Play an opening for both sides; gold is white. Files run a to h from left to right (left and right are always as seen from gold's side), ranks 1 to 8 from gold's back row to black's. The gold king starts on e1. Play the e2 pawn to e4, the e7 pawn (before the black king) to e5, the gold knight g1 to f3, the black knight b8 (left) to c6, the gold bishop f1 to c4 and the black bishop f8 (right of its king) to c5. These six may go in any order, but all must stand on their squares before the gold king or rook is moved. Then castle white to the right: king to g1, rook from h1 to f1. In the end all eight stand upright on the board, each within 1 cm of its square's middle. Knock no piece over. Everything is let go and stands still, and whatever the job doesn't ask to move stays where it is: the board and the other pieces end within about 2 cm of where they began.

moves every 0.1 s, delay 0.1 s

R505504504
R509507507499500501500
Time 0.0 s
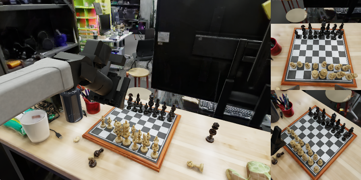C529 R483583368531567568591499459074

R517516515496502503495
R523525520491503505495
R529534525486505508490
R530537525484507510490
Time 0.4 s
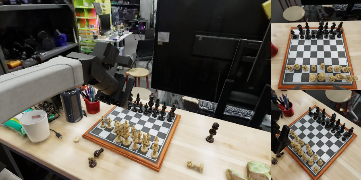C529 R488587372532570564590500456066

R528542522481509512490
R524547517478510514490
R517551509476511515490
R513554503475511515490
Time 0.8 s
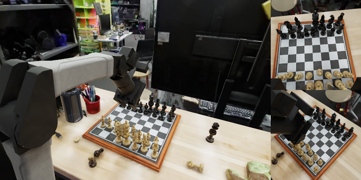C529 R497596382529580552587501451044

R507552493476511514495
R503549489478511512490
R500541485483509509500
R499533485487507506493
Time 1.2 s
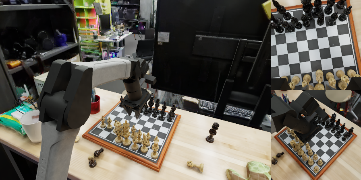C529 R501612387520593531582502443030

R499521487491505504505
R501515489493503502500
R501514490494503502500
R501513490494503502500
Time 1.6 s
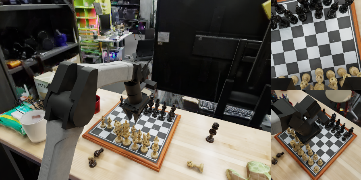C529 R501615386518595527580501440028

R501513490494503502500
R501514490494502502500
R501512491495502502500
R500509493496501501500
R498505496
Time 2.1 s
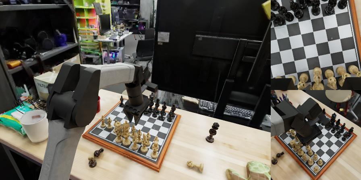C529 R502617384518596523579500439028

R498503497
R498502499
R498501500
hold
